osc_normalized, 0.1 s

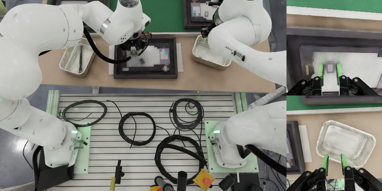R 380 -286 160, 18 0 -98, 0 -100 1, 24. L 384 57 34, -1 0 -100, 5 -100 0, 24. Camera -144 10 973, 31 0 -95, 0 -100 0

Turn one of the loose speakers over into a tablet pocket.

[0.022, 0.041, 0.011, 0.048, 0.036, -0.107, 0.04, 0.000, 0.000, 0.000, 0.000, 0.000, 0.000, 1.00]
